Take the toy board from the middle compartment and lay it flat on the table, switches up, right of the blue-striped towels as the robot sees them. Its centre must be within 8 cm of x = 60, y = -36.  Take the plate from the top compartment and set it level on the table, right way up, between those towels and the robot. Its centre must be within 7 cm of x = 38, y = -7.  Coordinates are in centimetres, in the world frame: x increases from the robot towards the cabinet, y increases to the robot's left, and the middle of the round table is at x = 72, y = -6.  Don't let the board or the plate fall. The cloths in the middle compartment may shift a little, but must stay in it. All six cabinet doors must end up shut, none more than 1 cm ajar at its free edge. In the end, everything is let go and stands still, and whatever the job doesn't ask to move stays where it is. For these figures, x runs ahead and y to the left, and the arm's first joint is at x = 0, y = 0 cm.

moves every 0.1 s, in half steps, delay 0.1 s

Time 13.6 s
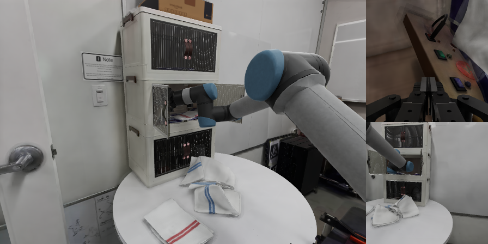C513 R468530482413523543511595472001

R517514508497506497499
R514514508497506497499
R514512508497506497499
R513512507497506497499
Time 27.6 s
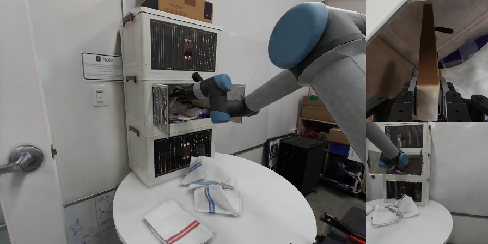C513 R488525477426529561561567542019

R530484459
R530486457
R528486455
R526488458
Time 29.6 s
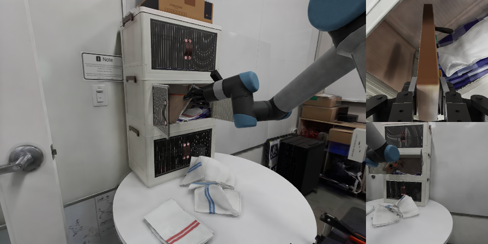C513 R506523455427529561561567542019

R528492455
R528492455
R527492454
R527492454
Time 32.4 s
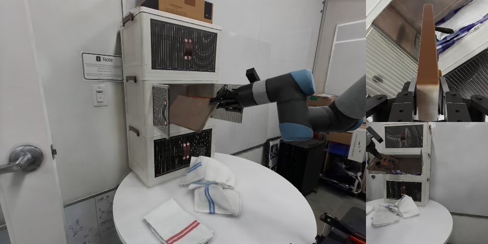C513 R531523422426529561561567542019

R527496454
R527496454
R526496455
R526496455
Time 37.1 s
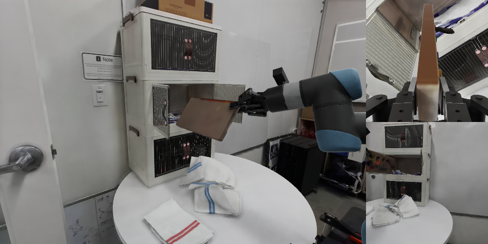C513 R546525406429531563566560545019

R543564598532510445490
R550574607535510437490
R554582614536510430490
R562590618536510421490
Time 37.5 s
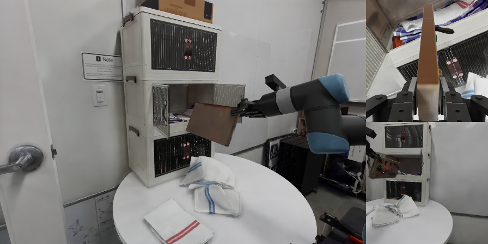C513 R551533417439536571579538548019

R566598620536508415490
R571606620534508408490
R576612615531506403490
R578616609530504399490
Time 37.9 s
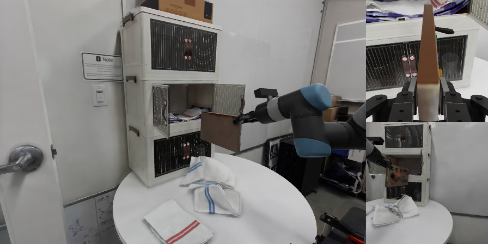C513 R559544431456543579588502548019

R581620601524504396490
R582620594521502393490
R583622584514502392490
R581620574511500392490
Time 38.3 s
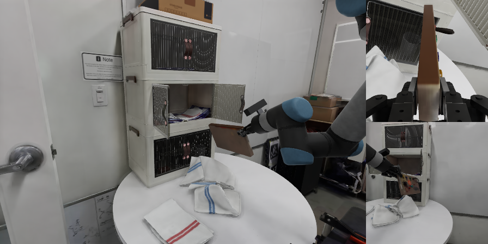C513 R568559444477549584580460545019

R580618561505500395490
R576614550501498397490
R573610539497498401490
R570604530493498405490
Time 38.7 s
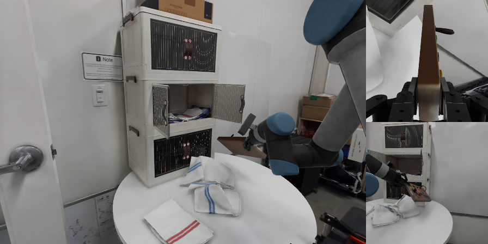C513 R578573452500551586554428543019

R564596522490500411490
R558588514489500418490
R551578507489500427490
R544568503488500437490
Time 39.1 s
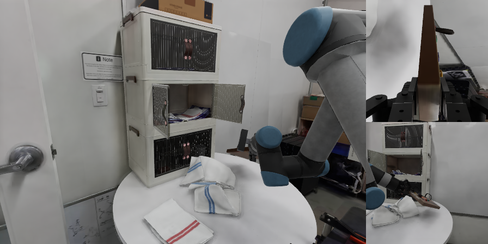C513 R586585455519551584524415546019

R537558499490500447490
R530546498490500458490
R520532497493500469490
R513520498497500480490
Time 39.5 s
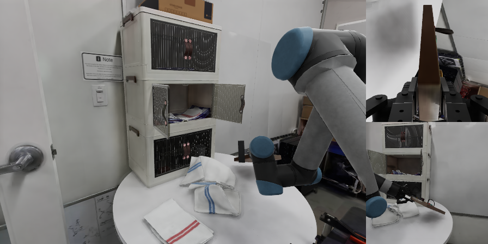C513 R591592455531549582503414551019

R506512500498500490490
R503506500
hold
hold
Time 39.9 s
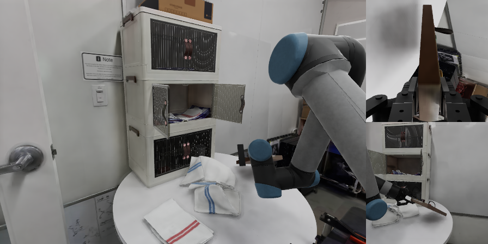C513 R592594455533548581498415552019

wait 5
R500502500
R499504499
R499506499
R499506499
R499508499
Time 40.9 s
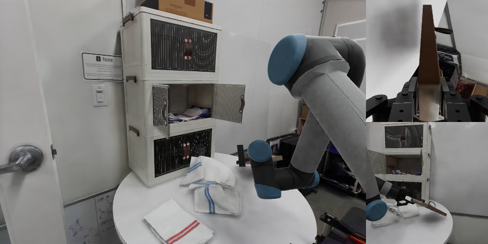C513 R592595455534548581498414552019

R500508497501498501490
R500508497
R500508497
R500508497
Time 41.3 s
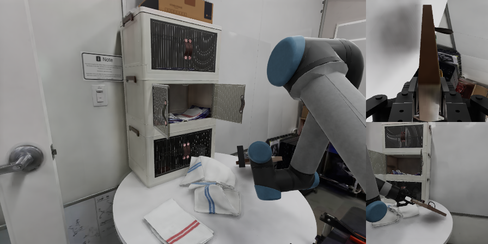C513 R592596454533548581498414551019

R500510497
R501510496
R501510496500498503490
R501510496
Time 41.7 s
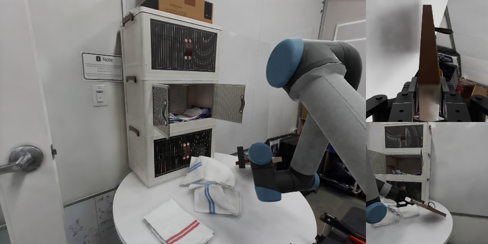C513 R592596454533547582498414551019

R500508497
R501508499
R501508499
R503508497
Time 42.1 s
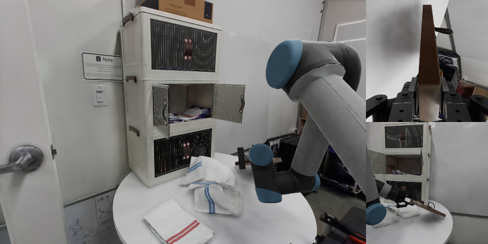C513 R592597454531547582498414551019

R503510497
R504510498
R504510498
R503510500
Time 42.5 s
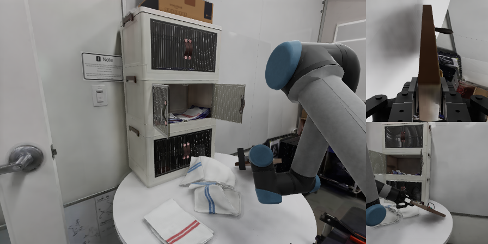C513 R592598454531548582498414551019

R503510500
R503510500
R503510500
R503508500
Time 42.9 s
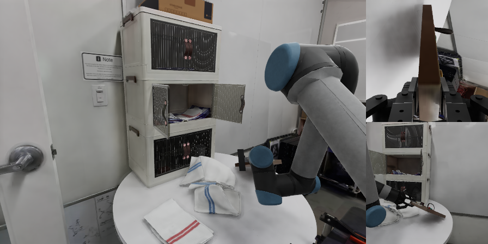C513 R592599454531548582498414551019

R501508501
R501508501
R501506501
R501506501
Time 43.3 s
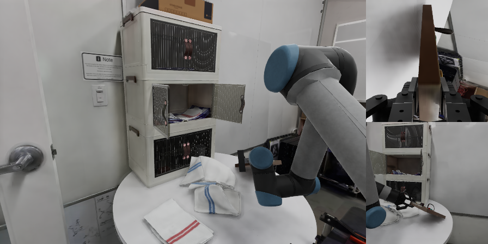C513 R592600454531548582498414551019

R503508500
R503508500
R503508500
R501508501
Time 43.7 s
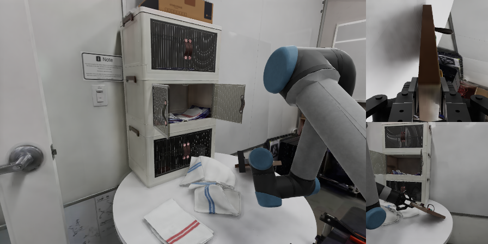C513 R592601454531548582498414551019

R501510501
R500500500
hold
hold
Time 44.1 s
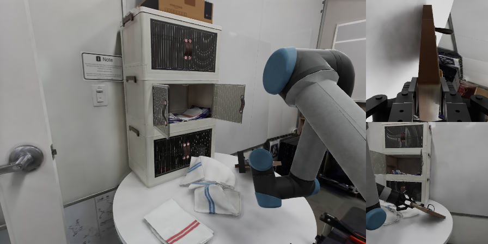C513 R592601454531547582498414550019

hold
R501498501497500500514
R501496501496500499513
R503508497493500499525
R503520494492500500525
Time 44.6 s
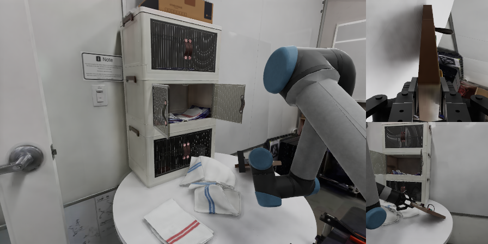C513 R592601454531548582498414551020

R504532490490500499523
R504540490489500500520
R504548490489500500513
R504552490487500499509
